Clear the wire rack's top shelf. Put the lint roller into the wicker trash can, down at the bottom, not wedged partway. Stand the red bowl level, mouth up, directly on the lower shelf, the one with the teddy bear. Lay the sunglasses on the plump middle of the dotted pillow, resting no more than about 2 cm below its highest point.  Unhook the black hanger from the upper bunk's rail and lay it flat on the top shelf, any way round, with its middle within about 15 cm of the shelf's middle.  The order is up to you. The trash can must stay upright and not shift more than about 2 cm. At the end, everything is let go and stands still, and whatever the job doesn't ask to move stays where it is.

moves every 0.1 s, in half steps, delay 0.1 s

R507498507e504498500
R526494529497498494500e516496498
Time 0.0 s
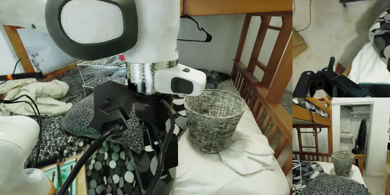C530 R500574301498599488467511594088e383492297

R554486564495498489500e536490498
R587474612493496479500e560484498
R613466663493494473500e585478503
R624460718494490467500e607476515
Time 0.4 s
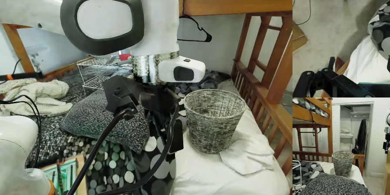C530 R507572311505599487466514593088e386491296

R621460773499488462500e623476533
R588472707500492472500e597484532
R569474741506490471500e599488548
R545470791514488468500e599492564
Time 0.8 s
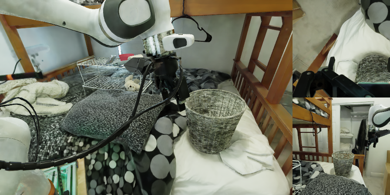C530 R520567347523597489462519591088e399488299

R531472732513490474500e575496553
R494474789519486475500e578500573
R451474835529482476500e574506590
R458480759524486481500e558506573
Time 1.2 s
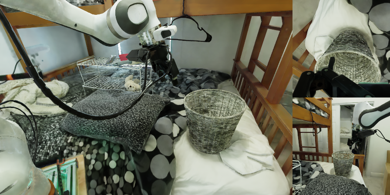C530 R520563388536593500458516589088e409488306

R410484793528484484500e552512590
R366484813537482487500e543518601
R393484739529486492500e532516581
R348490751532482498500e525522590
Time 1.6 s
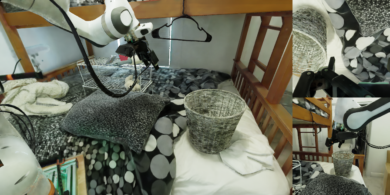C530 R503561433542589519449505586088e415489318

R319490746534482502500e518526593
R366490684528486500500e511522573
R339494679527486503500e502524576
R343492659527488505500e495524571
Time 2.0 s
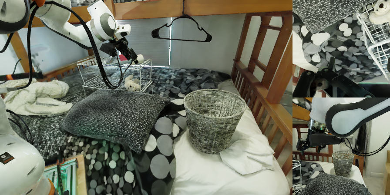C530 R475561466538585537441491580088e417492329

R346490642525488505500e492524565
R382492607519492506500e492520551
R442494566512496502500e498514534
R488492536508500499500
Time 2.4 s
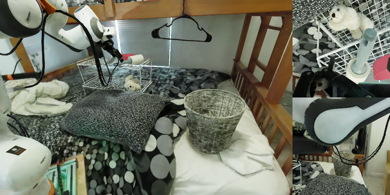C530 R451561485531582548436481574088e416494336

R512490519
R514490512
R511490511
R509492511
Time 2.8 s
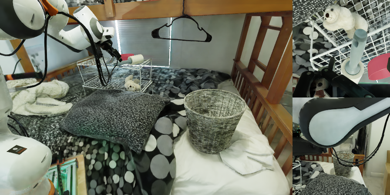C530 R450561487531581549436480574088e416495338

R507496509
R505498505
R502500504
hold
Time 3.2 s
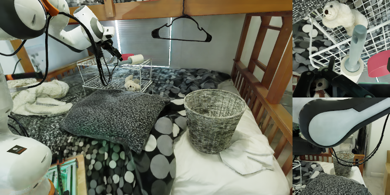C530 R451560488532580550436479574088e416495338

hold
hold
hold
R505508505500500500470
R509516511500500500470
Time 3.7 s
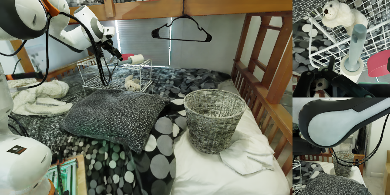C530 R451560488532580550436479574087e416495339

R514524516500500500471
R515528520500500500482
R515532524500500500492
R515532526
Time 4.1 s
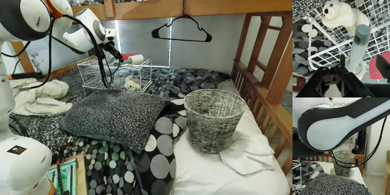C530 R453563490532580550436479574057e417496341

R513530525
R508520519
R508514515
R506512513
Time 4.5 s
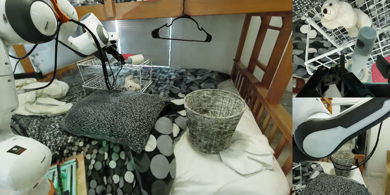C530 R455568493532580550436479574058e418498345

R505512511
R505514511
R507514511
R508514513
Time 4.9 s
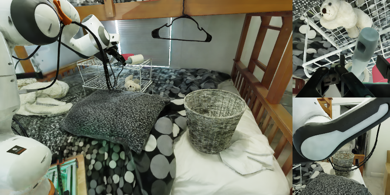C530 R456570494532580550436479574058e419500346

R505510509
R503504508
R500500504
hold
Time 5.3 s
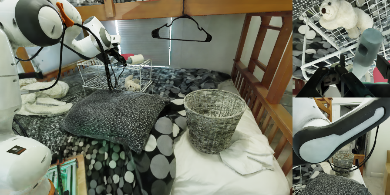C530 R456571495532580550436479574058e419501348

hold
hold
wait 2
R500500500500500500460
R500500500500500500460
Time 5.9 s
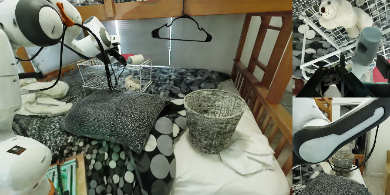C530 R457571496532580550436479574057e419501348

R500500500500500500460
R500500500500500500460
R500500500500500500464
R500500500500500500473
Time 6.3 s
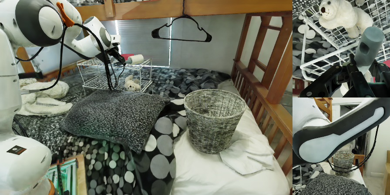C530 R457571496532580550436479574025e419501348

R500500500500500500475
R500500500500500500475
R500500500500500500475
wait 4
R497476492
R496450484
R493426477
R492408467
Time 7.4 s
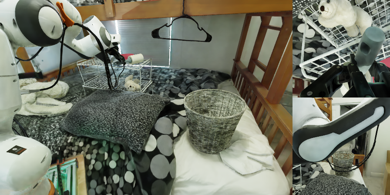C530 R457569496532580551436479574024e419500347

R490428465
R488452469494498503490
R489478475492496503490
R490494481492496503490
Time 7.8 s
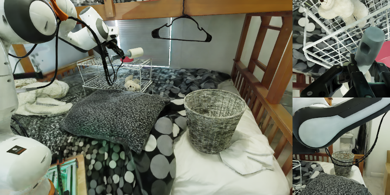C530 R457559494534578552437477574024e418498344

R490500483492496501490
R490498483492496501490
R492496485494496501490
R495492489
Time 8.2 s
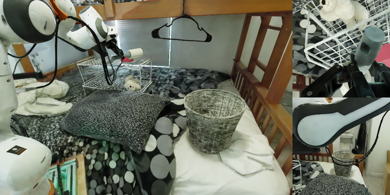C530 R456560493533580551436479574024e418498343

R499492492
R501496494
R501500496
R500504498
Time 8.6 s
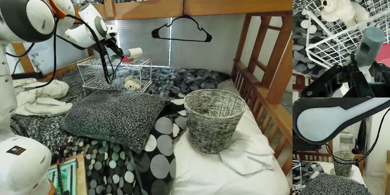C530 R456558492532580550436480574024e418497343

R500504498
R500504498
hold
hold
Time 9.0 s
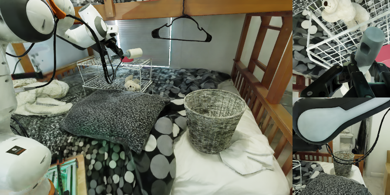C530 R456559492532581550436480574024e418497342

hold
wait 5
R515494478505510507490
R532488454508520513490
R543482438508526517490
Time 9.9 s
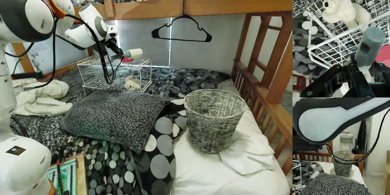C530 R456559491532581549437479575024e418497341

R549478425510532519490
R551476421511534521490
R545480422511534521490
R545482422511534521490
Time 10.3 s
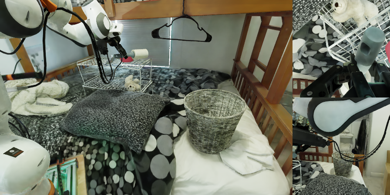C530 R464555481531582548451471582024e417494334

R544484420509534521490
R543484424509532521490
R545484422509534521490
R546482420509536521490
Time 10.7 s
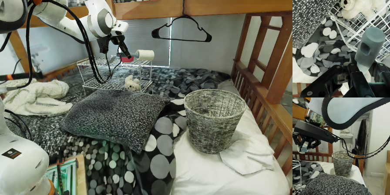C530 R472553470530583547467463587024e416491326

R543484422507534521490
R544484420507534521490
R546484420507536523490
R545484426507534521490
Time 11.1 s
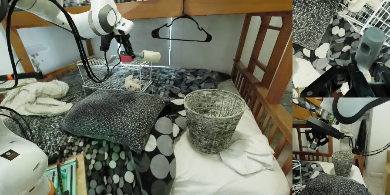C530 R480550458529584546485456589024e415489319

R551486427507536523490
R554486431507536525490
R551490439505534524490
R557490442505534524490
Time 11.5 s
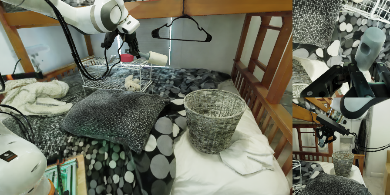C530 R488548448527585545505452588024e414488314

R562492446505536524490
R557494453505532522490
R565494458507534523490
R572494461507536525490
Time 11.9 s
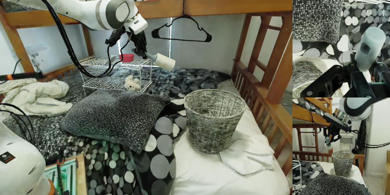C530 R498547439526586544524450584024e414488311

R566492467507534523490
R575492472505534522490
R582494480505534524490
R581498488505532522490
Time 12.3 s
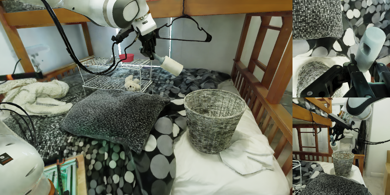C530 R507546431524587544542450576024e415488311

R590502493505534524490
R596506496505536524490
R595506500505534524490
R599506502505534524490
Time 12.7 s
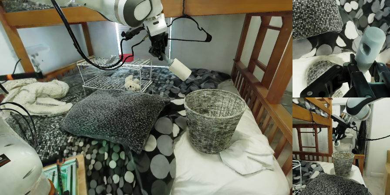C530 R519547426521587544558452566024e419489314

R603506501505534524490
R599506504503534524490
R603508503503534524490
R605508503503534524490
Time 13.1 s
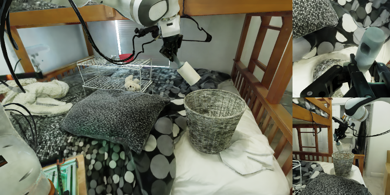C530 R532548423519587545572457554024e425491319

R601508505503534524490
R603510503505534524490
R605510505505534524490
R601510505503532524490
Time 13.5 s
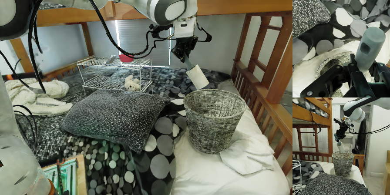C530 R545549420516588545584464540024e433494326

R595528504501530522490
R589548505499526522490
R583564506497524523490
R564552510496518519490
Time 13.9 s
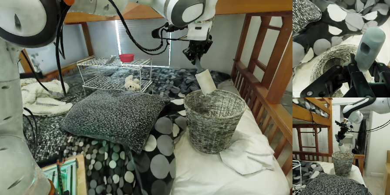C530 R557553417514588546592472527024e442500331

R550562510494512515490
R536572512494508515490
R527584509492506515490
R521572509494506513490
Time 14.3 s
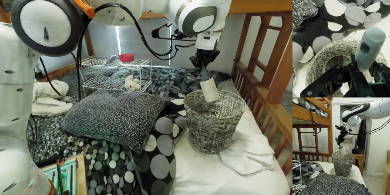C530 R564563416510589544595478522024e449505335

R521578507494504513490
R521582507494504513490
R521590505492502513490
R517574508493500511490
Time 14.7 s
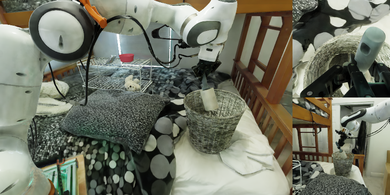C530 R566574415506591541596484521024e453509338

R519578508493500511490
R519582508494498513490
R519590506494498513490
R517578508493498511490
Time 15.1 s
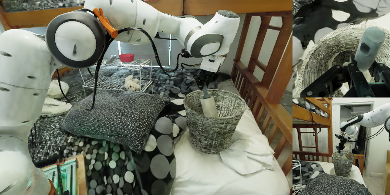C530 R568586413502592538597489520024e457514340

R519582508493498511490
R517584508494498513490
R519592506494498513490
R517578508495498511490
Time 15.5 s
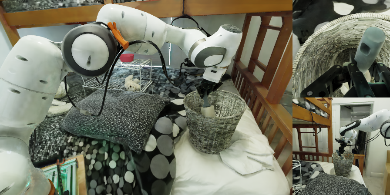C530 R570598412498593536598495520024e462520341

R515584508497496508490
R509588511497496506490
R508592513497496506490
R510578513
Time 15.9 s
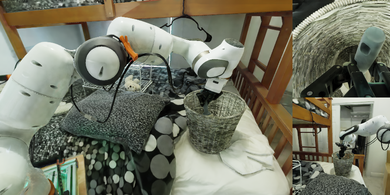C530 R571610411494594534598499521024e466526343

R512572517
R514562516
R512556517
R510550517
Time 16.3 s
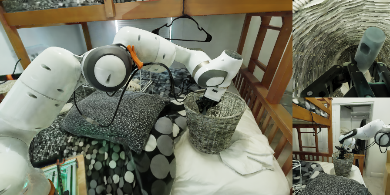C530 R571620411492594533598501522024e468531344

R510540515
R510536515
R508532515
R508532513
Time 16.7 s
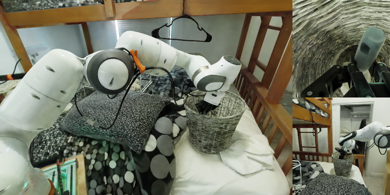C530 R572624411492594533598501522024e469533344

R508532513
R508534513
R508532513
R508528513
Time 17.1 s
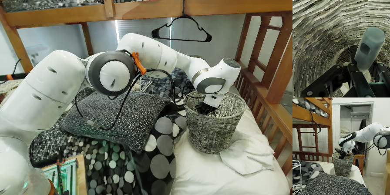C530 R572627411492594533598501522024e470534345

R506522513
R506516513
R506514513
R506512513
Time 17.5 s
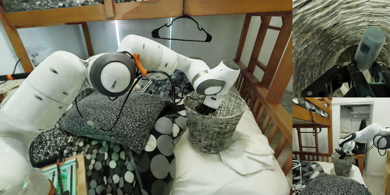C530 R572629411492594533598501522024e470535345

R506512513
R505512511
R507510509
R507506505
R504502503
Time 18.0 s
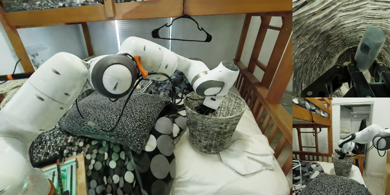C530 R572630412492594533598500522024e470536345

hold
hold
R498496498
R498498496
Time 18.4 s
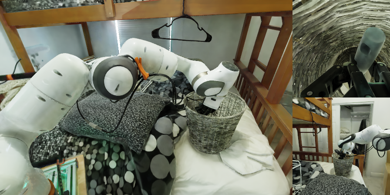C530 R573630413493594533597500522024e471537346

R496498497
R496500499
R496500499
R496500499
R496500499
R496500499
R496500499
R496500499
R496500499
R496500499
R496500499
R496498499500502502535
R496498499500502502535
R496498499500500502535
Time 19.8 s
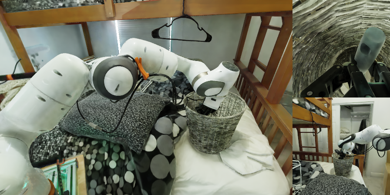C530 R573630413493594533598500522028e471537346

R496498499500500500528
R496498499500500500519
R496498499500500500510
hold
